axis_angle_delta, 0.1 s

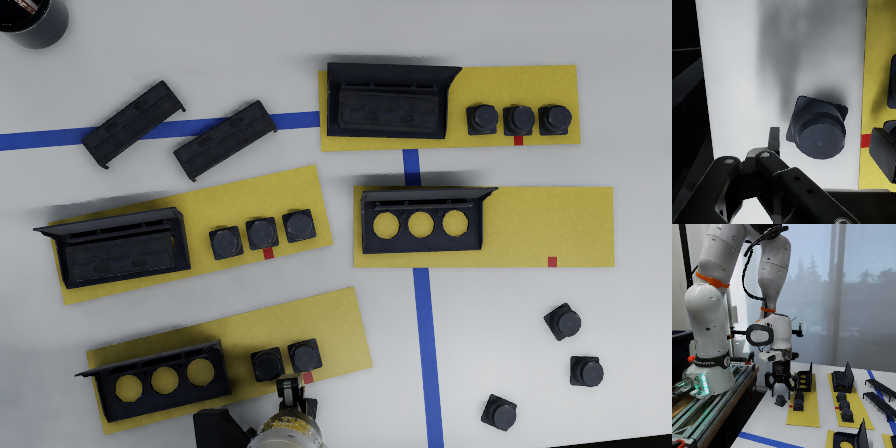R 243 87 33, 1 -10 -99, 100 1 1, 70. Camera 458 72 966, 5 -7 -100, -11 -99 6

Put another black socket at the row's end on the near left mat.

position: -0.2 0.0 -0.9; rotation: -0.21 0.50 0.84 1.3; gripper: 7.0
